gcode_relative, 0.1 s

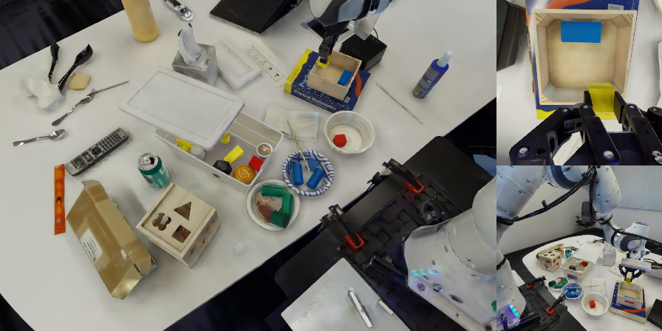R 583 -262 151, 0 0 -100, -39 92 0, 29. Camera 151 400 896, 35 -28 -89, -63 -78 0

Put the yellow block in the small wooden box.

G91 G1 X-0.2 Y-0.5 Z-11.1 A0.0 B0.0 C0.0 S0.0
